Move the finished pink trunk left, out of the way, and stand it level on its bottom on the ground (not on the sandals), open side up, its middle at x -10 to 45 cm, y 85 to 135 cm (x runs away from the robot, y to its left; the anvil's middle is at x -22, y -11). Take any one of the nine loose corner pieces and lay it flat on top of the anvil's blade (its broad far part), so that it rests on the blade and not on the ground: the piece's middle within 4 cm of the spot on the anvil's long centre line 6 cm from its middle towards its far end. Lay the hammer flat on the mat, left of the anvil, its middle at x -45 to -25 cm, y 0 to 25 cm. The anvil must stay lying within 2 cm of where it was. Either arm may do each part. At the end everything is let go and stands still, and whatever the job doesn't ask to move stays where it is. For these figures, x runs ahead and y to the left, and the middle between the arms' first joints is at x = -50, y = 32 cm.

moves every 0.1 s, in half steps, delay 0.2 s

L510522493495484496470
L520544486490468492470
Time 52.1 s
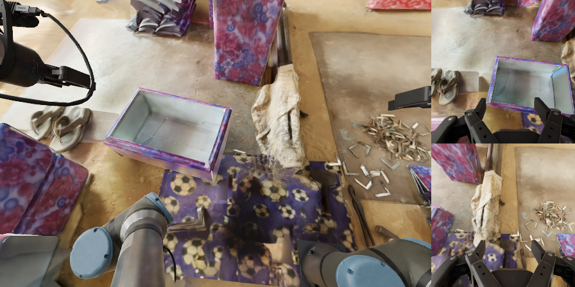C564 R612588312506589545600497492087 L412584333505587548599502487088

L536578478484446487471
L542594473480436485486
L549606469477428484500
L548606467477428484500
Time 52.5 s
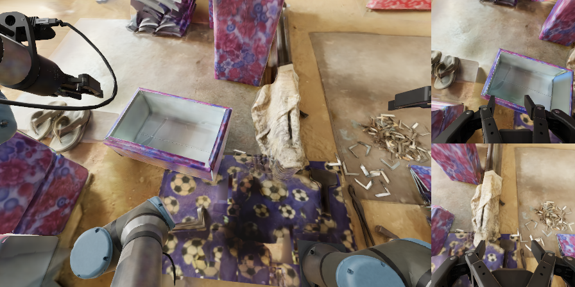C564 R612588312506589545600497492087 L416593330500590543599496509058

L549606469477428484500
L549606469477428484500
L549606469476428483500
L549606469477426484500
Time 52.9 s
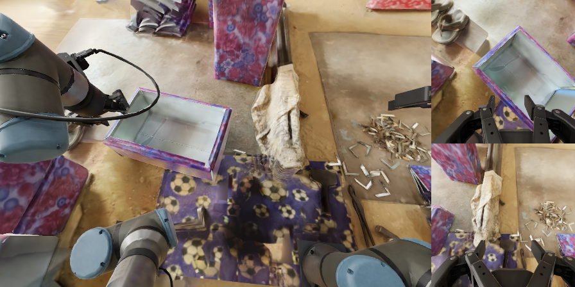C564 R612588312506589545600497492087 L425612324493596527584491553058

L550606467476426483500
L550606467477428484500
L542590473480440485500
L536574478485450489500
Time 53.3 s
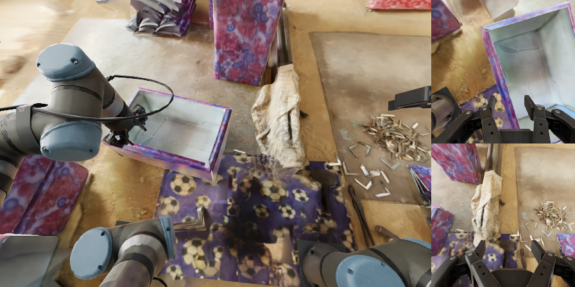C564 R612588312506589545600497492087 L434631319495599509550494586058

L519540489491472494500
L508518494496488498500
hold
hold
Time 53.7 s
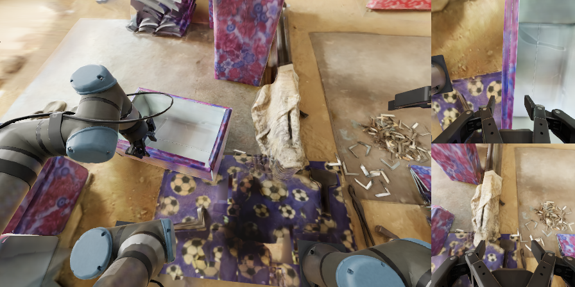C564 R612588312506589545600497492087 L439643315500600500524500597058

hold
L499522498
L496548498
L495580496
L493592497
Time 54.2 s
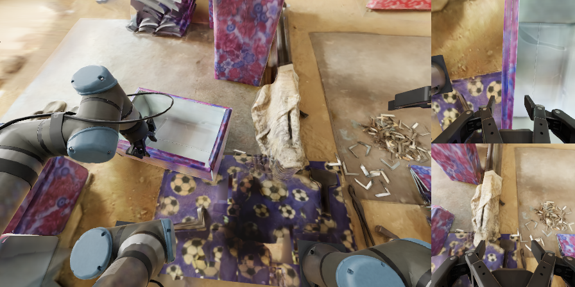C564 R612588312506589545600497492087 L439645315500600500524500597058

L495594496500502500500
L495586496
L498566497
L499550498
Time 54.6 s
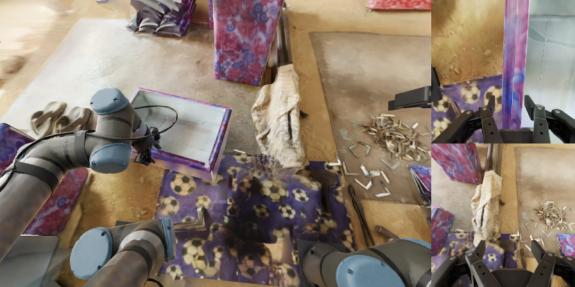C564 R612588312506589545600497492087 L438660314500600500525500597058

L500528500
L499516498
L499506498500500500460
L499504498500500500460
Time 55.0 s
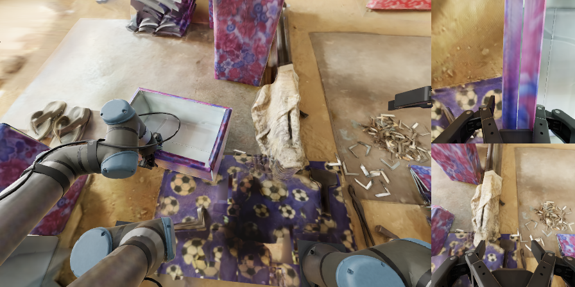C564 R612588312506589545600497492087 L438669314500600500525500597058

L500502500500500500460
L500502500500500500460
L500500500500500500473
L500500500500500500482
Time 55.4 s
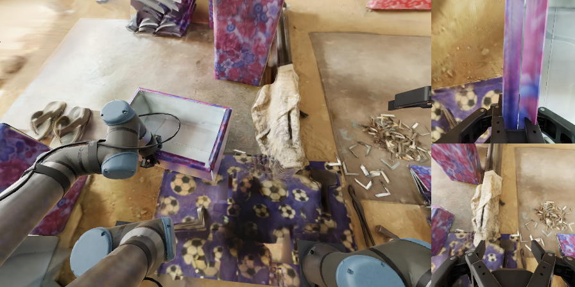C564 R612588312506589545600497492087 L438669314500600500525500597022

L500500500500500500485
L500500500500500500485
L500492500500500500485
L500486500
L497462507
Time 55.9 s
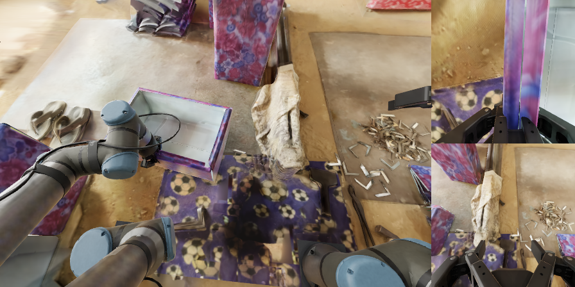C564 R612588312506589545600497492087 L438669314500600500525500597016

L494442516503498501490
L479418539
L467410557504496499490
L448428590504494499490
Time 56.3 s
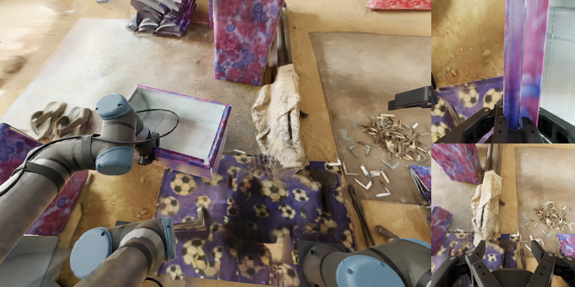C564 R612588312506589545600497492087 L437662315500600500525500597016

L439456605503494501490
L431484621502494499490
L427492623503494501490
L429498625504494499490
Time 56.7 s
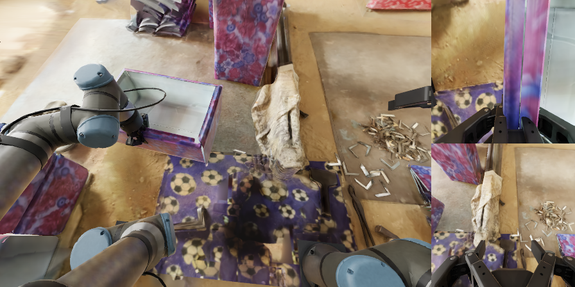C564 R612588312506589545600497492087 L428651331500600501521499598016

L429498625503494501490
L429498625503494501490
L429498625503494501490
L429498622503494501490
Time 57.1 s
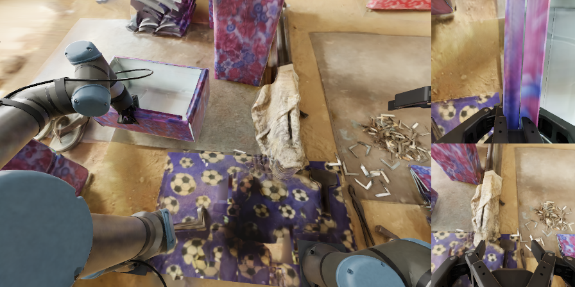C564 R612588312506589545600497492087 L415651353500600503518497598016

L427498623504494499490
L429500622502494499490
L429500622503494501490
L430498624503496501490
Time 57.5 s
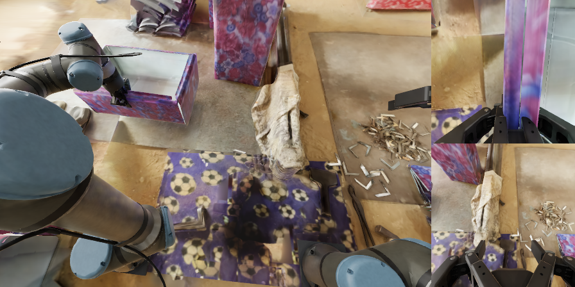C564 R612588312506589545600497492087 L402651375500600504514496599016

L429498622504494499490
L431504621503494498490
L432510616502494499490
L440524603503496501490
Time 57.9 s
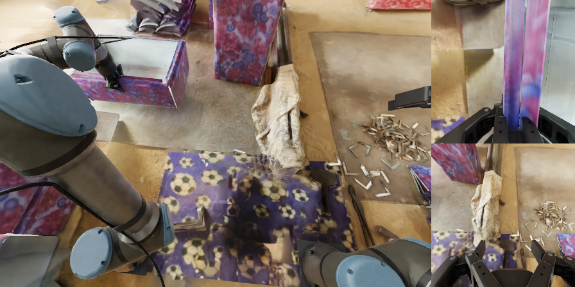C564 R612588312506589545600497492087 L389651397500600506510494599016

L448534590503496501490
L462540565
L470534552
L485520525
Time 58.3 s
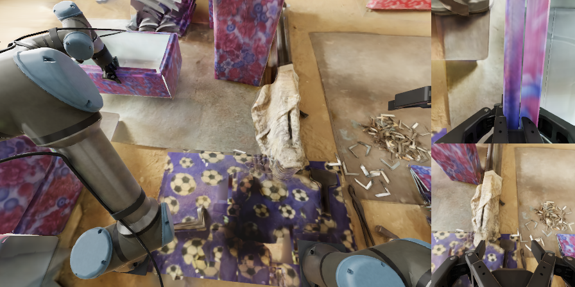C564 R612588312506589545600497492087 L379656415500600507507493599016

L493506515
L499496503
L499496503
hold
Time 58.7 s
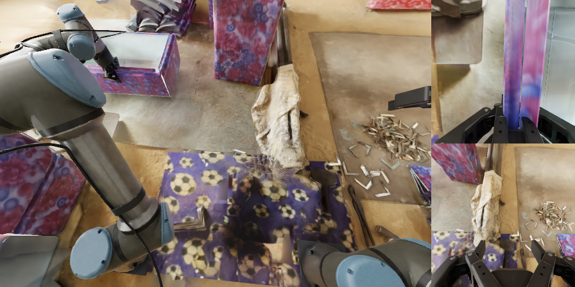C564 R612588312506589545600497492087 L376660420500600507507493600017

L499496503
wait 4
L500516500
L500532500
L500542500
L501538497
L501528497
L501524497
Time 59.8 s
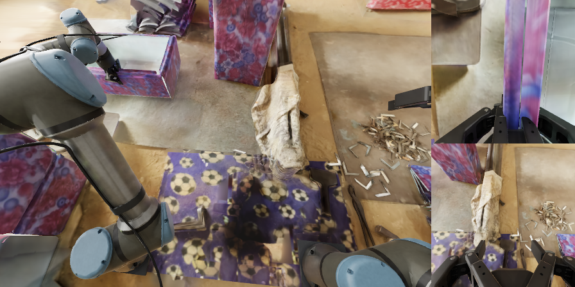C564 R612588312506589545600497492087 L376664420500600508507492599017

L500516500500498500534
L502510499500498500534
L501506497500498500534
L501506494497500499525
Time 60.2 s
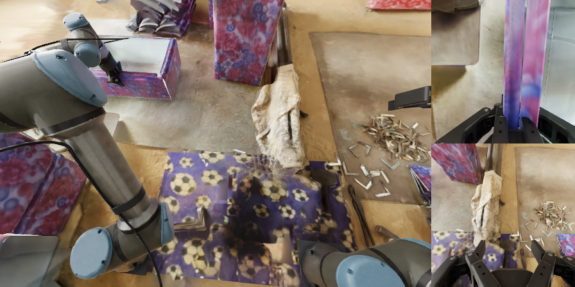C564 R612588312506589545600497492087 L376667420500600508507492599021

L502506496497500499513
L502504496
L501508497
L501506497
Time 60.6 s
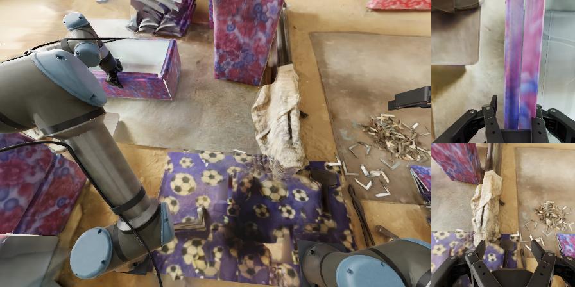C564 R612588312506589545600497492087 L376666420500600508506492599050

L501504497
hold
hold
R512518504498502501460 L502474499
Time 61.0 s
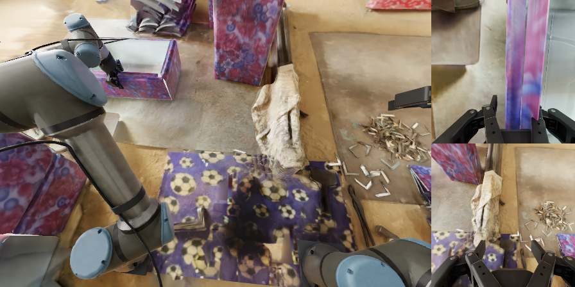C564 R612588312506589545600497492087 L376667420500600507506493600050

R525534507497506502460 L501450497
R549570517491512504460 L499408496
R562590523488514504466 L498386494
R576610525485516506481 L500372483
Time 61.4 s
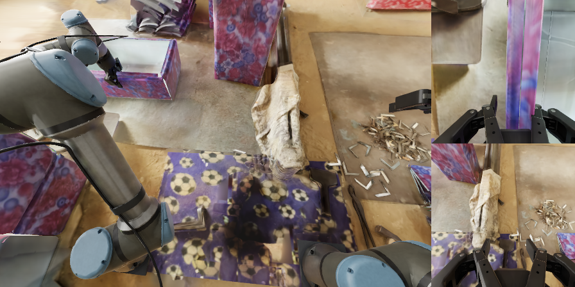C564 R615592313506590544599498489064 L376662419500600507506493600050

R576612525486516507491 L503374473
R579614526486518507500 L510388447
R579614526485518506500 L516400428
R579612526485518506500 L516426425
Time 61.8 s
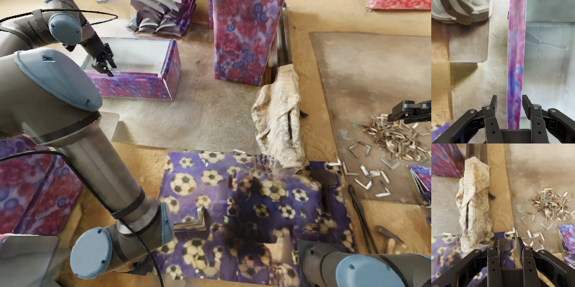C564 R628610317507593535598500480038 L377641416500600507506493600050

R579612526485518506500 L515440438
R579612526487518506500 L506468467
R579614526486518507500 L501484484
R577614527486518507500
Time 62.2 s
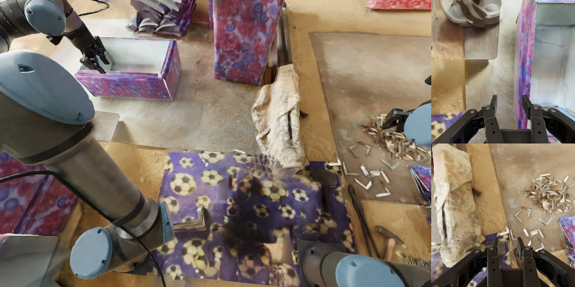C564 R642630322507596526595502468038 L380628404500600507506493600050

R577612527485516506500
R577610527486516505500
R579610526486518505500
R580610527486518507500
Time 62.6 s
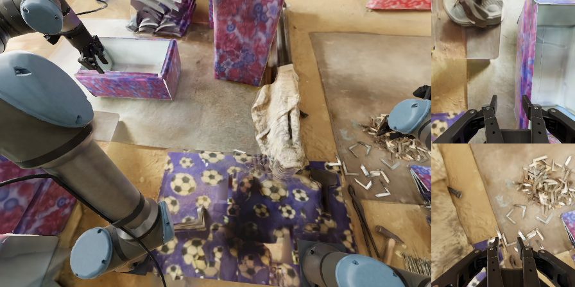C564 R656651327505599516591502458038 L380627403500600507506493600050

R578612528486518507500
R577608527486516507500
R574606526486518505500
R560582519491514504500
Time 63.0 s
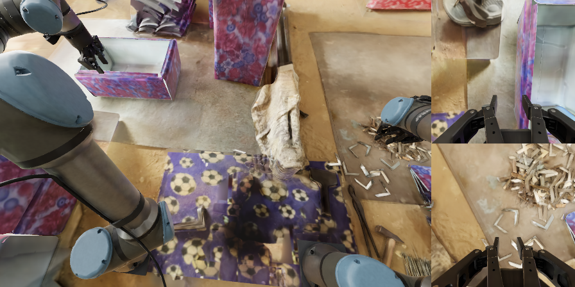C564 R671671332502600507586502448038 L380627403500600507506493600050

R545564515492510503500
R522530507497504502500
R511514505
hold
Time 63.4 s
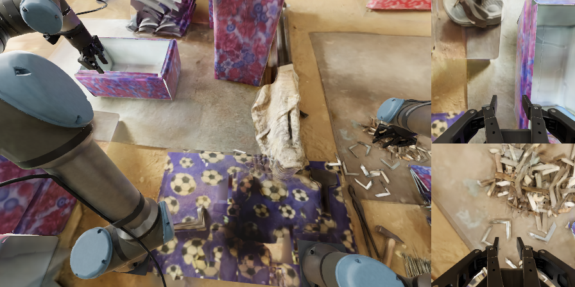C564 R681685335500600500581500442038 L380627403500600507506493600050

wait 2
R501528497
R501554497500496500500
R499572496
R499568496500494500500
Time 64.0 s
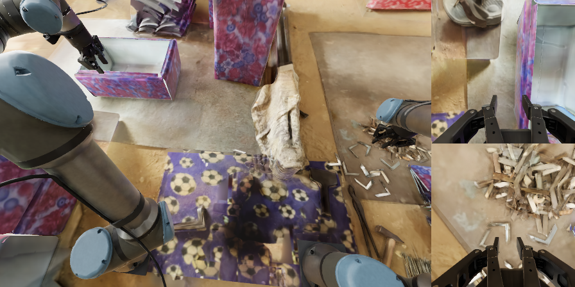C564 R681689335500600500581500441038 L380627403500600507506493600050

R499550496
R499536496
R499520498
R499516498
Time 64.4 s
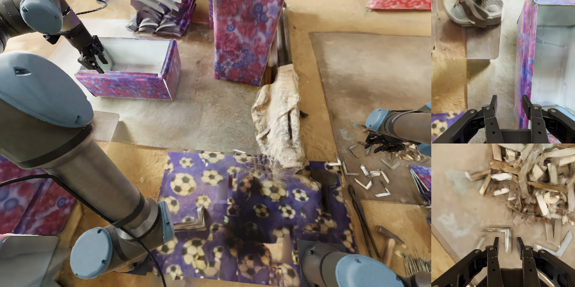C564 R681699335500600500583500444038 L380627403500600507506493600050

R499506498500500500462
R499502498500500500462
R499500498500500500462
R500500500500500500477
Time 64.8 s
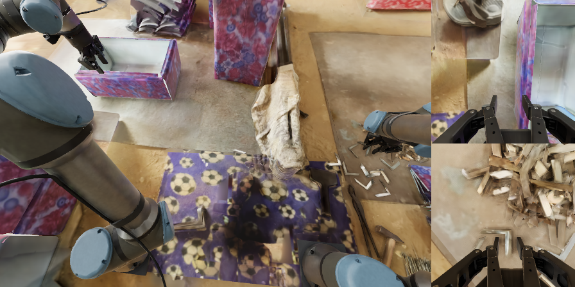C564 R681702335500600500583500444030 L380627403500600507506493600050

R500500500500500500488
R500500500500500500488
R500492500500500500488
R500486500
R491456494498484501490
R483432493497470502490
